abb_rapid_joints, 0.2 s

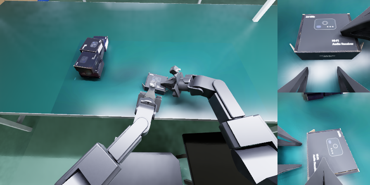R joints -17 18 15 -74 -16 55 27, 562 -90 49, 38 76 -53, 90 -44 1, 0. L joints 4 1 -43 86 2 26 -38, 515 -32 13, 75 -21 -63, -28 -96 -1, 53. Torso joints 13. Base. Camera 219 29 561, 50 0 -87, 0 -100 0
T_ROB_R: MoveAbsJ [-17.4,17.6,14.7,-74.2,-16.1,55.5,26.7], vmax, fine, tool0;
T_ROB_R: g_MoveTo 0.0;
T_ROB_L: MoveAbsJ [4.5,0.6,-42.6,85.8,2.4,26.5,-38.4], vmax, fine, tool0;
T_ROB_L: g_MoveTo 53.4;
Set_torso [12.8];
Set_base [0.0,0.0,0.0];

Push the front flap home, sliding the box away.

T_ROB_R: MoveAbsJ [-17.4,17.4,14.9,-73.9,-16.4,55.3,28.0], vmax, fine, tool0;
T_ROB_L: MoveAbsJ [4.8,0.6,-42.6,85.5,2.6,26.5,-38.3], vmax, fine, tool0;
T_ROB_L: g_MoveTo 55.2;
